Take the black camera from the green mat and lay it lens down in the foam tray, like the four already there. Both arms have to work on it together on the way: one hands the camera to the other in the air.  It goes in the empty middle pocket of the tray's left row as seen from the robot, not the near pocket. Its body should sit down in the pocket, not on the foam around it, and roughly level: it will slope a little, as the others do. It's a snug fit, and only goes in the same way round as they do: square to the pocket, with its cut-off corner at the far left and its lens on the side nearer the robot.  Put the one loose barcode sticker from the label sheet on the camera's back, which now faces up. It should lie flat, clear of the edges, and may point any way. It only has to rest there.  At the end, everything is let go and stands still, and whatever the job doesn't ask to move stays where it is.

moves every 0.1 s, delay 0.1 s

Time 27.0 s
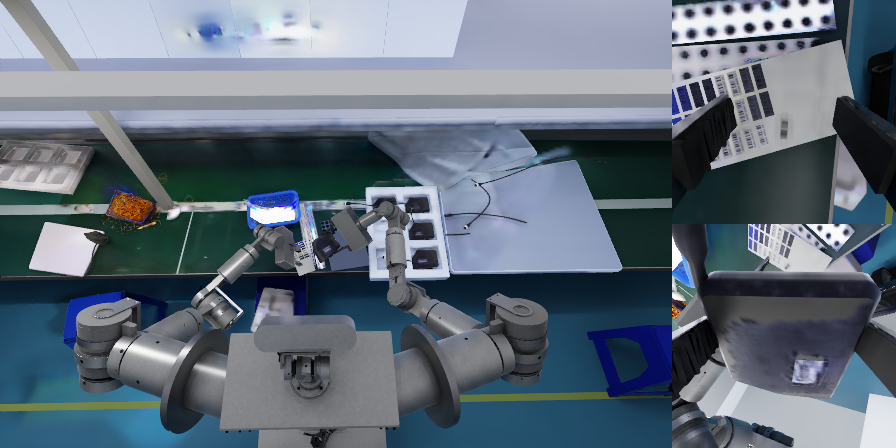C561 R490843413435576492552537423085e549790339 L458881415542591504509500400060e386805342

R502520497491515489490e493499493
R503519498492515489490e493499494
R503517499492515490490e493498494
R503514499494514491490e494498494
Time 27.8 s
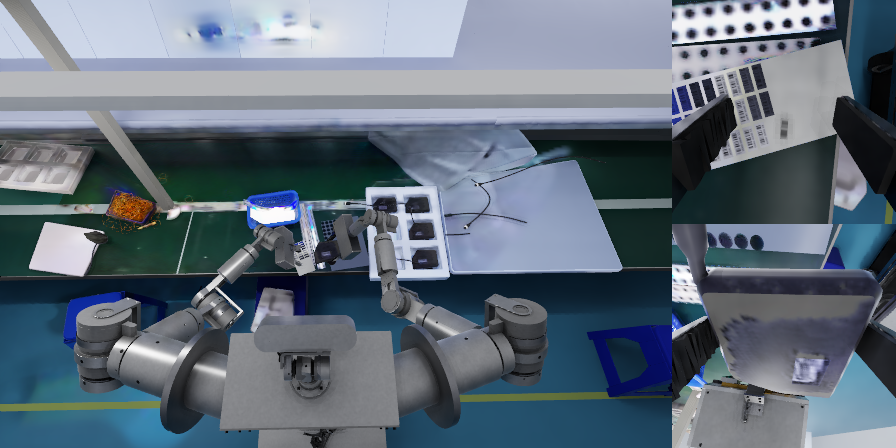C561 R494856412456590499520509402085e544789334 L458881415542591504509500400060e386805342

R502506500498507496490e497499497
R502504500499506497490e497500497
R502503500499505497490e498500497
R501502500500503498490e499500499
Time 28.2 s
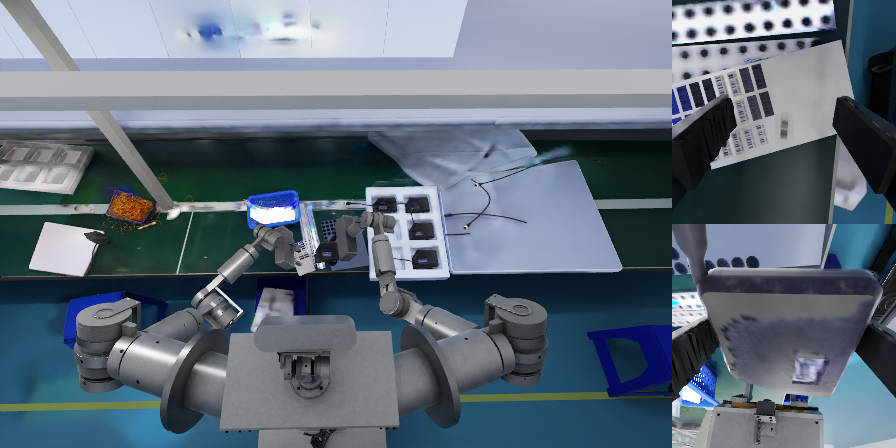C561 R495859412462593502508505400085e543789333 L458881415542591504509500400060e386805342

Re499500499
hold
hold
hold
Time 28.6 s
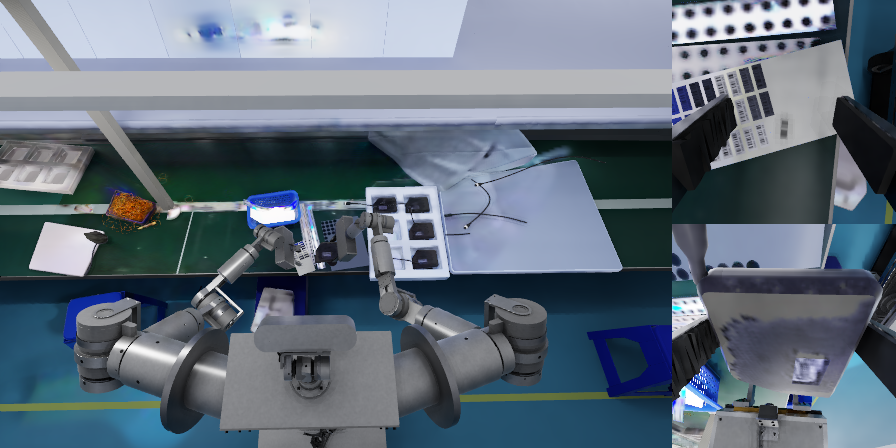C561 R495859412463593502508506400085e543789332 L458881415542591504509500400060e386805342

hold
L498508500e499501499
L495523499e499501499
L494525499e500501499
L497512499e500500500
L500502499
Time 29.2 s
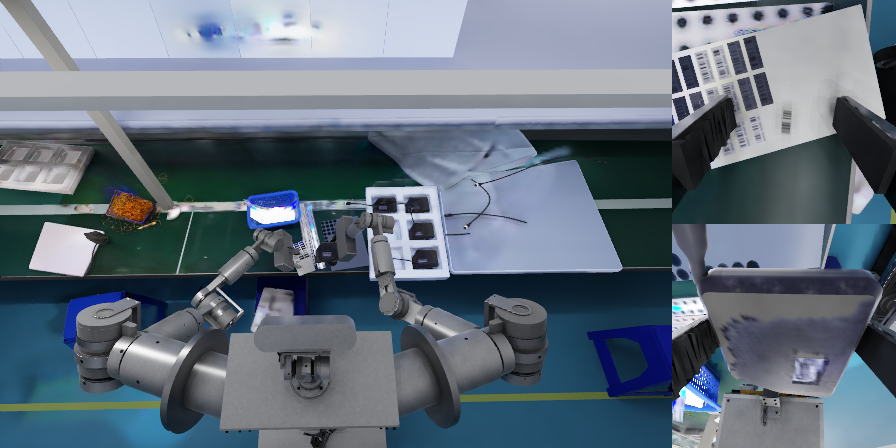C561 R495859412463593502508506400085e543789332 L456889414542591504509500400060e386805342

hold
hold
hold
L500500500500501500460
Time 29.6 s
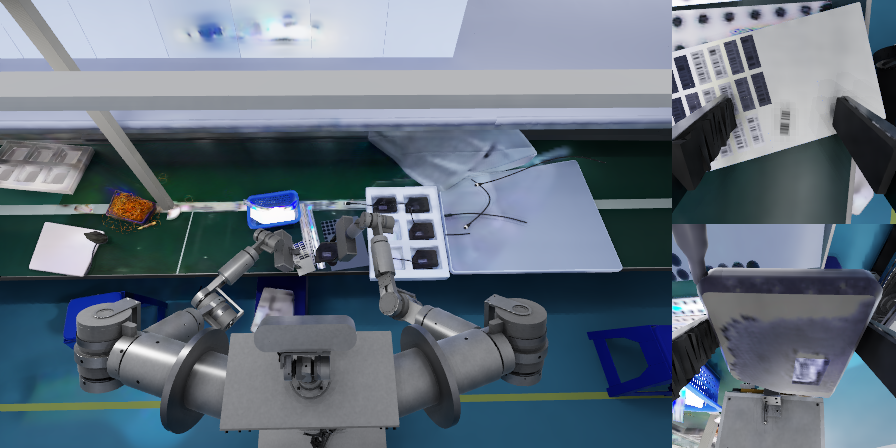C561 R495859412463593502508506400085e543789332 L456889414542591504509500400060e386805342

L500501500500501500460
L500501500500500500485
L500501500500500500495
L500502500
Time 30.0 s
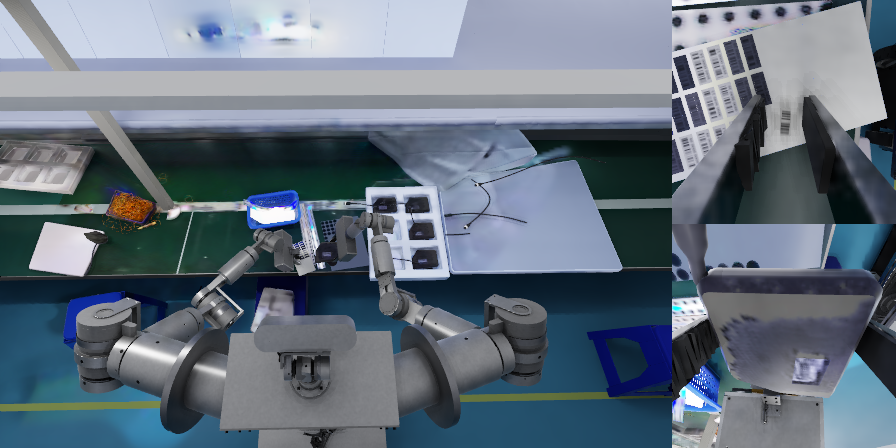C561 R495859412463593502508506400085e543789332 L456890414542591504509500400021e386805342

hold
L500501500
L501502500
hold
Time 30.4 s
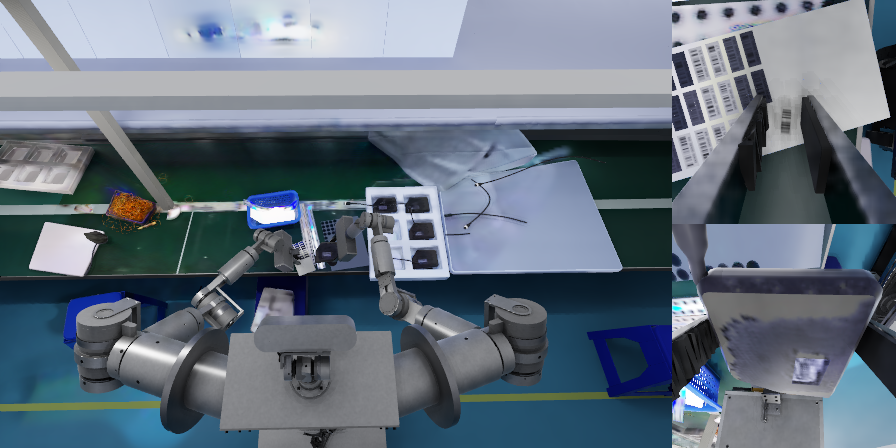C561 R495859412463593502508506400085e543789332 L456890414542591504509500400020e386805342

hold
hold
L500501500
hold
